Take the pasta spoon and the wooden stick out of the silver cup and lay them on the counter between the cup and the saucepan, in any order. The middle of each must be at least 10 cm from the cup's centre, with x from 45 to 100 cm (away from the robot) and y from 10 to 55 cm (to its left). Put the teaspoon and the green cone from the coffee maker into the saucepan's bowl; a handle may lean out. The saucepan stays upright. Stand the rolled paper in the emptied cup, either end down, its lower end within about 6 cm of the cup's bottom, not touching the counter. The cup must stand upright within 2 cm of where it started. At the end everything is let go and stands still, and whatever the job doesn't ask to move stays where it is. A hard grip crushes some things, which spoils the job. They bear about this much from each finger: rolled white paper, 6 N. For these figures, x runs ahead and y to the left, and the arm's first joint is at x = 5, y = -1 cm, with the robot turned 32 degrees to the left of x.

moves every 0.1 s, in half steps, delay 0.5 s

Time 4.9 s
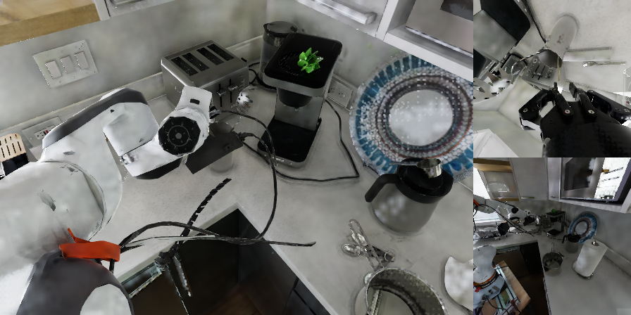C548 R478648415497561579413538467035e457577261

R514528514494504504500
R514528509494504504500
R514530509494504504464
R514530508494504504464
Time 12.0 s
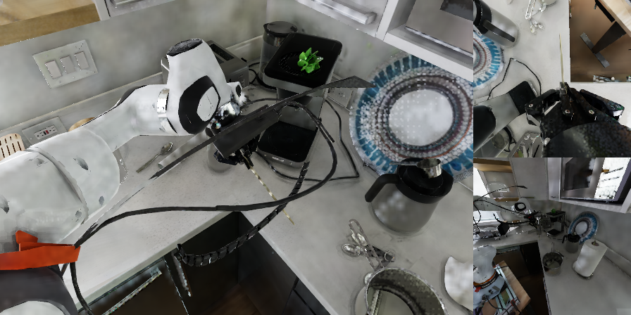C548 R515655376536593496420529448006e447585267

R550590470469500486494
R549590472471500487494
R547588473473500488494
R534566483480500490494
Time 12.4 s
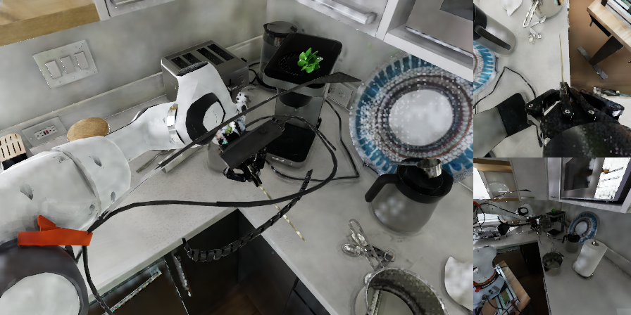C548 R521667371542589482421526445006e446589273

R527562491483498494494
R520556497487498495494
R517556500491498496494
R516548504493498497494
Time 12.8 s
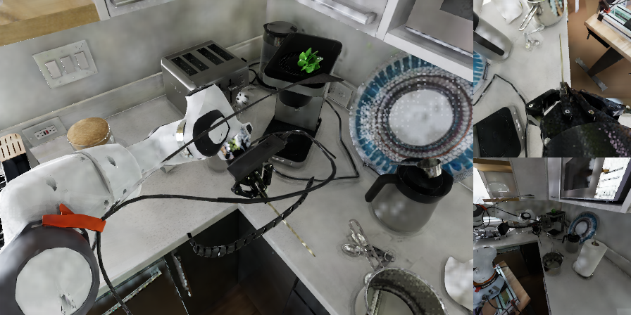C548 R527679365547583470421523443006e445595279

R514544508
R513540511
R511538515
R513536518
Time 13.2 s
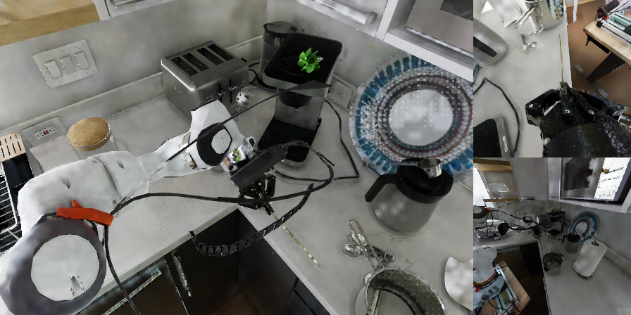C548 R530688362549579463422521442006e444600284

R513536518
R511534517
R511534517
R509534516
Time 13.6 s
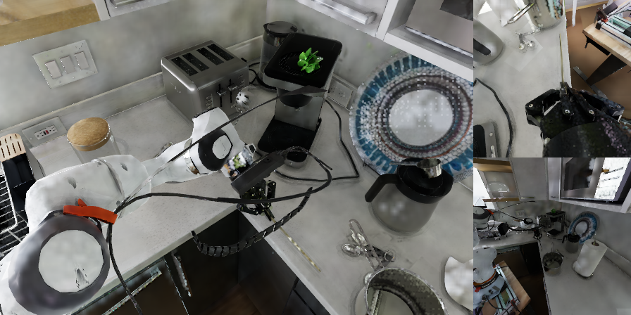C548 R531692360550577460422520441006e444603286

R509530516
R509528516
R509524516504500500516
R509524516504500500516
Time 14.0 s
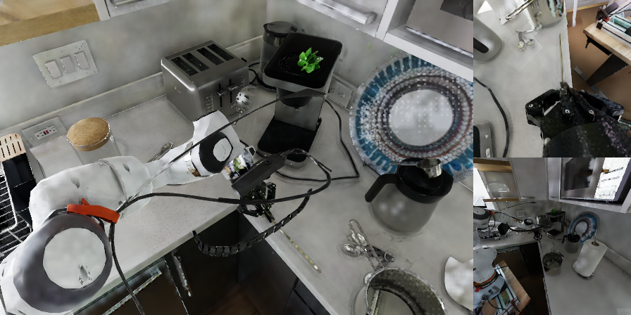C548 R531695360550577460422519440006e444603287

R509522516504500500515
R507522515504500500507
R506520513
R505514510
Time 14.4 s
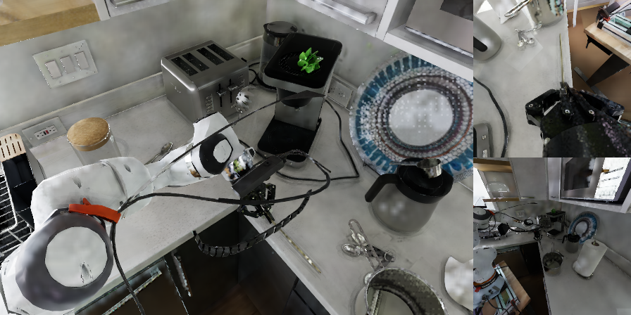C548 R531696360550576460422519440007e444604287

R502508507
R499502504
R495502502
R496502500
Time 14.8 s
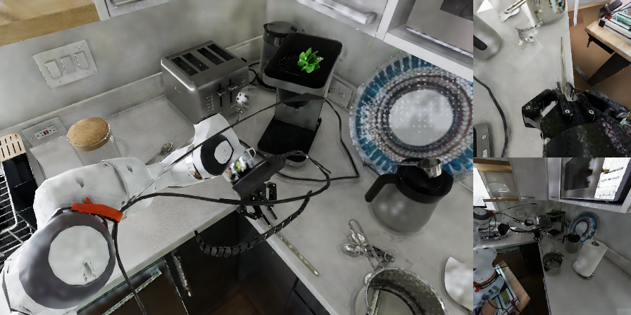C548 R532698361551577460423520440022e444604288

R496502499
hold
hold
hold
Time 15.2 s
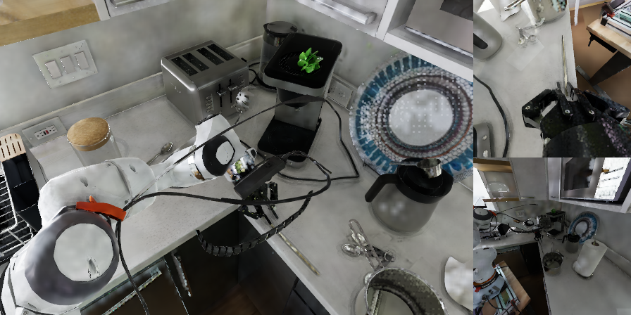C548 R533699362551577461423521440022e445605289

hold
hold
hold
hold
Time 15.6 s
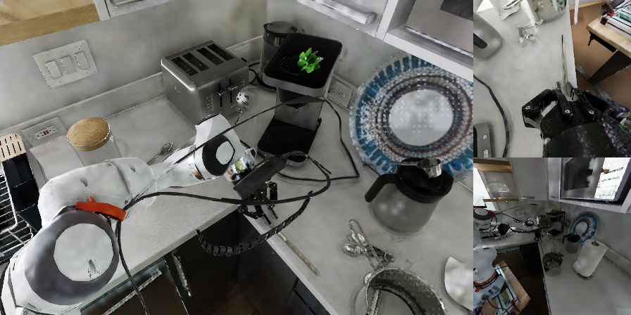C548 R532699363551577461423521440022e445605289

hold
R499484497
R498468499
R492432503507504503520
R488400510514508503520
R474390518524516505517
R462396522533524508508
R457416524540530509500
R455434524541532509500
R456446526543532510500
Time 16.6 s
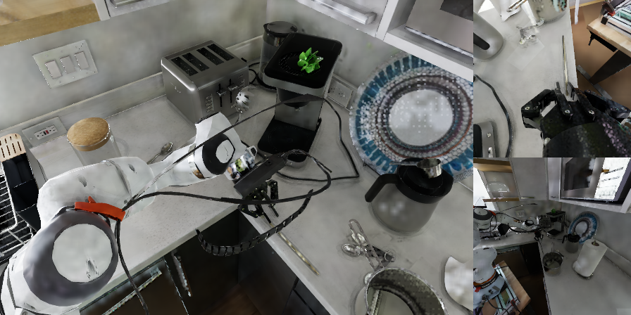C548 R533696364551577462423523441029e445604288

R459454529544530508500
R461458530545530506500
R462460526547530507500
R462460526547530507500
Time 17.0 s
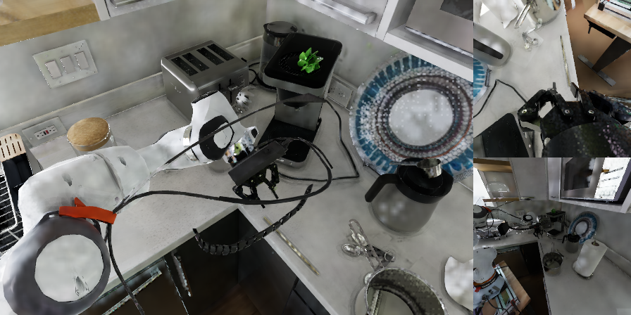C548 R529683369547584472417531454042e446598283

R463460525547530507500
R465462525546530509500
R465462525546530509500
R467462526544528508500
